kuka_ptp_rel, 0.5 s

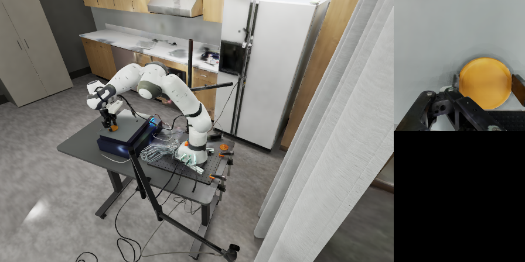R joints -144 34 -34 -100 20 118 -20, 73 -620 152, -2 14 -99, 97 24 1, 67. Camera 932 363 1027, -73 -29 -61, -37 93 0

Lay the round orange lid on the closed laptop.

PTP_REL {A1 0.76, A2 -0.02, A3 -0.95, A4 0.19, A5 0.37, A6 -0.57, A7 -0.21}
GRIP(27.3)
